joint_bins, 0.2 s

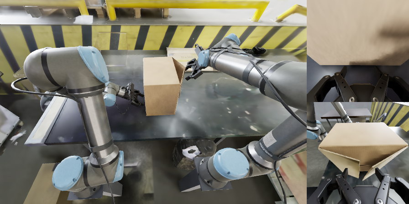R joints -85 -96 -105 -65 133 -84, 521 -233 258, 0 70 -71, 100 -1 0, 88. L joints -83 -122 -121 -37 34 101, 520 39 13, 0 -84 -54, -100 -1 1, 88. Camera -110 18 760, 63 -5 -77, -6 -100 2

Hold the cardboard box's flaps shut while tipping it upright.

129 128 127 130 128 129 255 129 128 128 126 128 130 255
